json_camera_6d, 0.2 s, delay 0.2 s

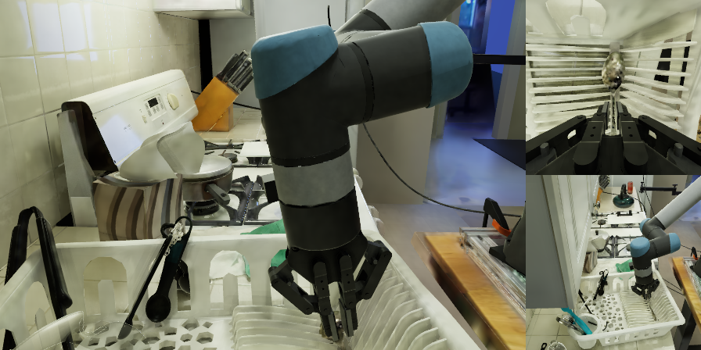R 83 158 459, 20 92 32, 97 -23 5, 11. Camera 365, 0 -95 -31
{"arm": {"position": [0.083, 0.158, 0.459], "rotation": [-0.124, -0.305, 0.944, 0.972, -0.231, 0.053], "gripper": 0.011}}

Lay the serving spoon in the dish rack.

{"arm": {"position": [0.085, 0.164, 0.462], "rotation": [-0.123, -0.305, 0.944, 0.970, -0.236, 0.050], "gripper": 0.011}}
